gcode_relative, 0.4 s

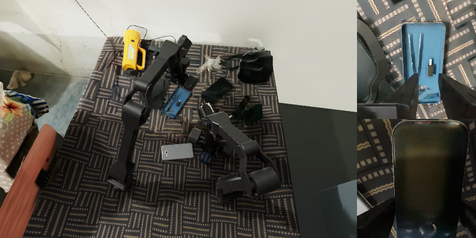R 180 -137 52, -2 -6 -100, -35 -93 6, 53. L 444 34 160, 20 -9 -97, -45 -89 -2, 19. Camera -164 -16 897, 50 3 -87, 10 -99 2

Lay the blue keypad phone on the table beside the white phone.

T1 G91 G1 X-4.5 Y0.9 Z-13.4 A0.1 B0.1 C0.2 S46.1
T2 G91 G1 X0.0 Y0.0 Z0.0 A0.0 B0.0 C0.0 S19.7
